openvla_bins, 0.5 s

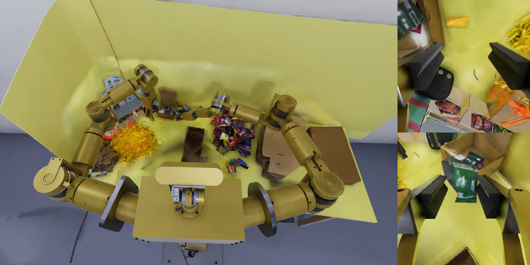R -126 -112 1301, -54 -5 84, 69 -59 41, 38. L -273 -106 1338, -1 49 87, -31 83 -47, 57. Camera 1198, 1 -49 -87

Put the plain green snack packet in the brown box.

104 93 151 157 112 142 92 128 128 128 128 128 128 157
